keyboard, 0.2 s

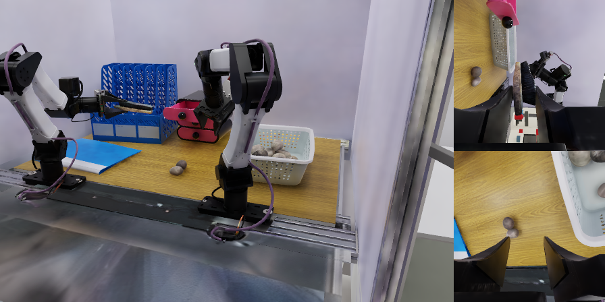R -51 324 1044, 8 83 56, 80 28 -53, 51. L -367 286 1179, 95 3 30, 2 -100 2, 32. Camera 493, 0 36 93, 100 0 0

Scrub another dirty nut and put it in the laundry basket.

R> a46 f22 w3 k1 q2 L> x32
